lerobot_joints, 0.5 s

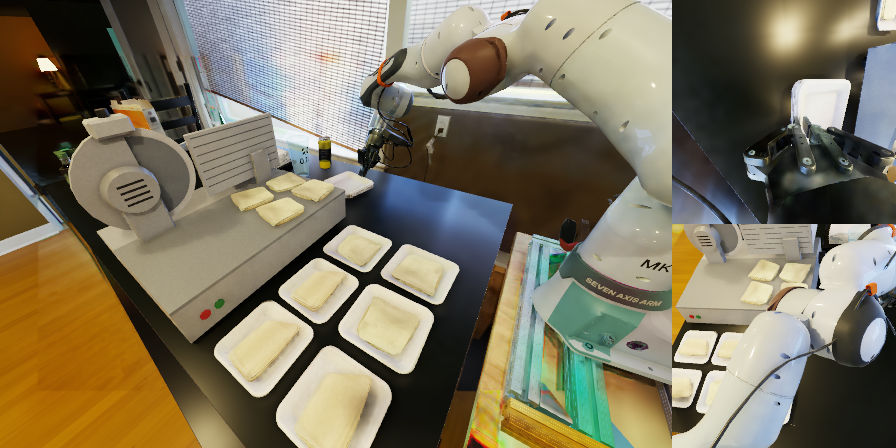R joints -22 63 -17 -60 44 105 -37, 669 -296 48, 10 46 -88, 20 86 47, 12. Camera 198 494 473, 50 -63 -59, -80 -60 -4
{"j1.pos": -22.2, "j2.pos": 62.6, "j3.pos": -17.4, "j4.pos": -60.4, "j5.pos": 43.7, "j6.pos": 104.8, "j7.pos": -36.8, "grip.pos": 14}

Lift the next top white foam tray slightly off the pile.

{"j1.pos": -21.8, "j2.pos": 62.9, "j3.pos": -17.3, "j4.pos": -60.8, "j5.pos": 44.1, "j6.pos": 106.4, "j7.pos": -36.9, "grip.pos": 14}
